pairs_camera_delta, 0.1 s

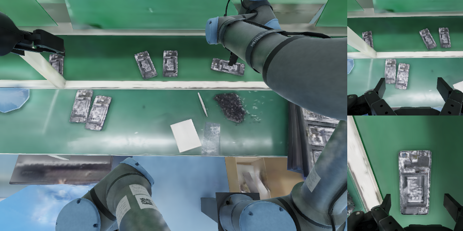R 272 -272 861, 0 39 92, 25 -89 38, 87. L -302 -149 425, -1 -9 100, 100 1 1, 88. Camera 749, -1 -39 -92

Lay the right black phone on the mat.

R: position x=+1 y=+4 z=+11 rotation rx=-0.1 ry=+0.0 rz=+0.0 grip=+1
